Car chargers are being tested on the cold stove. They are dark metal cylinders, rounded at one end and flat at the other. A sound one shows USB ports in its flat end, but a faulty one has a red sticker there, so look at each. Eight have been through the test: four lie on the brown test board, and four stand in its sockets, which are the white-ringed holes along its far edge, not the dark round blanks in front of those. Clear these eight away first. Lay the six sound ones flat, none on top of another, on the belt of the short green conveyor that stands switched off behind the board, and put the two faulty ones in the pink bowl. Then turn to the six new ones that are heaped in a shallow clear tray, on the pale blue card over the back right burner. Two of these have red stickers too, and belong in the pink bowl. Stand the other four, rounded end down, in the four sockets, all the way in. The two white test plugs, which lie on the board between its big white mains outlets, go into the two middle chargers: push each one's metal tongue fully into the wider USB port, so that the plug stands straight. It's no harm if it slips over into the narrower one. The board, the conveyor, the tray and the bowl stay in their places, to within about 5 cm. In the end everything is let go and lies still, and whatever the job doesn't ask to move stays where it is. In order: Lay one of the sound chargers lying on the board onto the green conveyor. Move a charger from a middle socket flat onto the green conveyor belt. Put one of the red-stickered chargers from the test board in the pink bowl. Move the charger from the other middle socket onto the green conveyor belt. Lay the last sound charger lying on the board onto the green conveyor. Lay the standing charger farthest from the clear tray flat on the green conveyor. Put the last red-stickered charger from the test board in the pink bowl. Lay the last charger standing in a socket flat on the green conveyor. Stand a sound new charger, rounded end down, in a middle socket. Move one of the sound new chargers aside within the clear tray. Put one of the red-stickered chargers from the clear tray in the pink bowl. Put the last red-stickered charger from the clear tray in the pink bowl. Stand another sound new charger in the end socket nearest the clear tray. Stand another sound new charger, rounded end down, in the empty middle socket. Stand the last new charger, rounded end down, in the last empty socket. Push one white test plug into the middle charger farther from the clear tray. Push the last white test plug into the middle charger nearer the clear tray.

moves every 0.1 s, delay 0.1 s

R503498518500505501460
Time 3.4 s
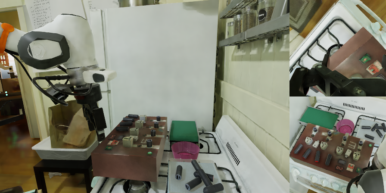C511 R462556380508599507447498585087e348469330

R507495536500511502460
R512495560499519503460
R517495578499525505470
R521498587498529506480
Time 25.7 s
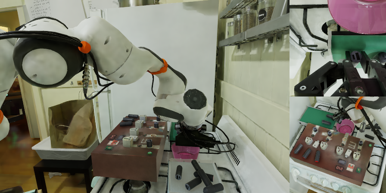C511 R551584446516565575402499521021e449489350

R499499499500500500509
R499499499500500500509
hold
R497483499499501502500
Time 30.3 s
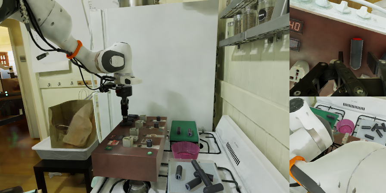C511 R476568449498600499493501600044e402461365

R504514506
R504507506
R504503506502501498460
R504502505502501498460
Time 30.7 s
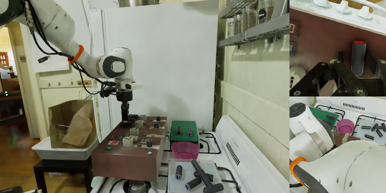C511 R476573449498600499494501600042e404462366

R503502504501500498460
R502502502501500499469
R500495501500500500479
R499488500500500500480
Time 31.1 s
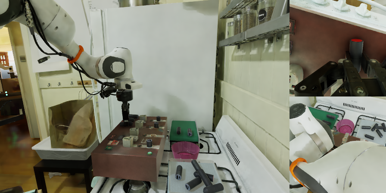C511 R477573450500600500494500600021e404462366

R500475500500500500480
R500462500
R499464499
R496472497
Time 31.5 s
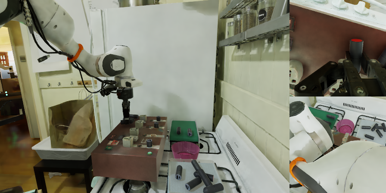C511 R478569451501600501494499600021e403461365

R494482496
R494489496499500503490
R494491497499500504490
R494491497499500504490
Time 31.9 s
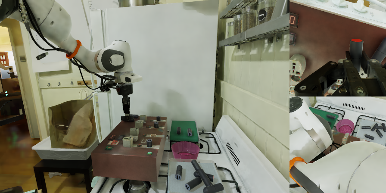C511 R478565451503600501494499600021e402461365

R494491498499500503490
R496493500
R497496500
R498499500
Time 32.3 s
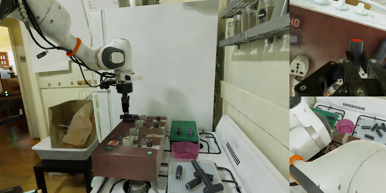C511 R477563451500600499495501600021e401461364

hold
hold
hold
hold
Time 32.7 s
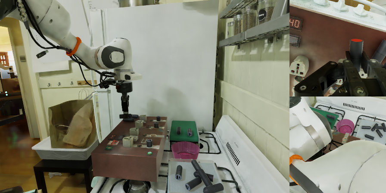C511 R477563451500600500494500600021e401461364

R514491494500502500490
R528480489500504500490
R553479479500508500490
R573482473500511499490
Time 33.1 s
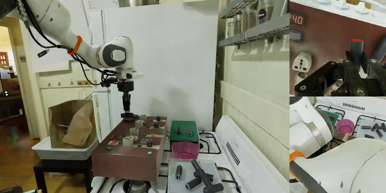C511 R480560449500600500497500600021e402461364

R585495469500513500490
R592508469500514500490
R593524471499514500490
R593533473498515500490
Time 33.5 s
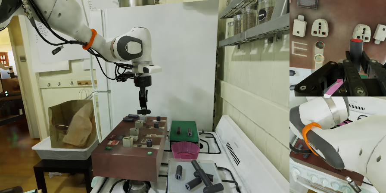C511 R502556438500600502510498599021e409463364

R589545476497515499490
R586553478497515499490
R577566483498515498490
R570577488498515497490
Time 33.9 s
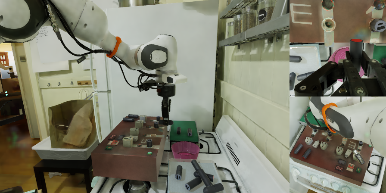C511 R524566427499600501523500597021e425470366

R553584494499513496490
R539587499499511496490
R525570503499507496490
R518552504498505496490
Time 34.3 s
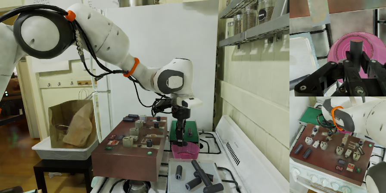C511 R537589423498600501533500594021e438481369

R514529504498504496490
R512513504498503496490
R512505503498503496490
R511504502498502496490
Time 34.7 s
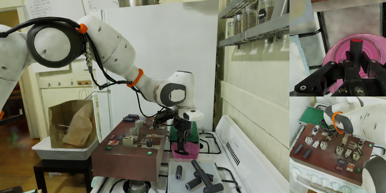C511 R538598424498600501535500594021e442485370

R509506501498502496490
R508507500498502496490
R507507501499502497490
R505506502
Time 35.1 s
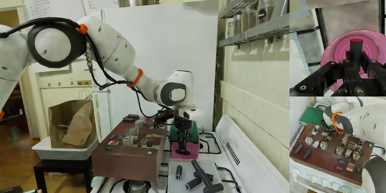C511 R539598424500600500536500593021e442485371

R504504501
R503501501
hold
hold
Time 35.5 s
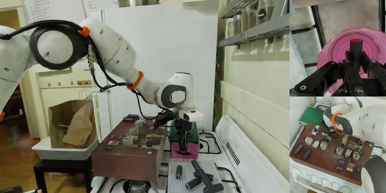C511 R541600424501600499537500593021e443486371

hold
hold
hold
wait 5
R498500499500500500514
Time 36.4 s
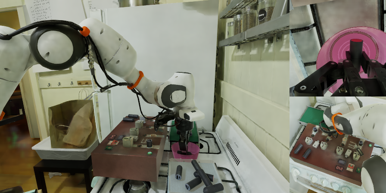C511 R541599424502600500537500593021e443487371

R498500499500500500510
R498500499500500500510
R498499499
R498481499
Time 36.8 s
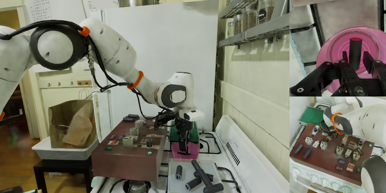C511 R541599424502600500537500593031e443486371

R498462499499500499500
R493438502495503492500
R486421504490505486500
R471419509485507480500
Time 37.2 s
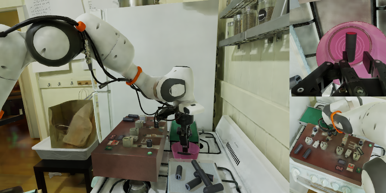C511 R543591425507600498538499593031e439483371

R456426512483509476500
R444441514483509474514
R438454514483510472514
R435467515484510471511
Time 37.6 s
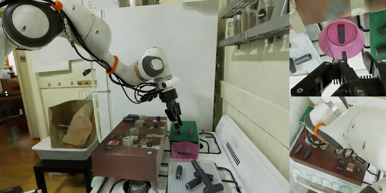C511 R535568434532593481545503589038e424473375

R434474516485510470500
R437485516487508472500
R441491516488507474500
R461496507492505483500
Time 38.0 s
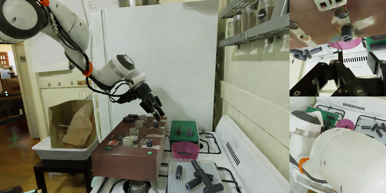C511 R516561443555575464553502585045e412468378

R480497499496503490500
R496496492498502496500
R503496489499502498500
R502496490
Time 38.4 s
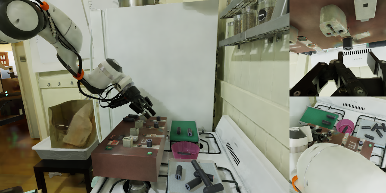C511 R508561446562567460555499584045e408468380

R500496492
R498497494
R497498496
R497499497
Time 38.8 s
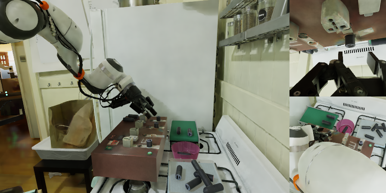C511 R509561445562566458556499583045e408468380

R498499499
hold
hold
hold
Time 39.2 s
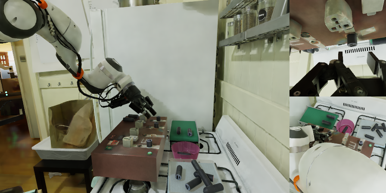C511 R508560444562566458556500583045e408467379

hold
R509510495
R517518490
R517525491
